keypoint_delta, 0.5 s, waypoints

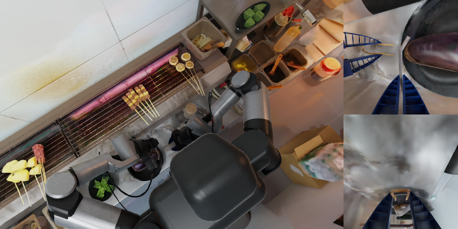R -5 1078 62, -46 86 -21, 42 0 -91, 29. L -99 1032 62, 30 95 13, -83 32 -45, 5. Camera 1123, 0 98 22, 100 0 0

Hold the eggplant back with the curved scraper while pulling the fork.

R510525505494500515507500486 L430479422469504484459514484
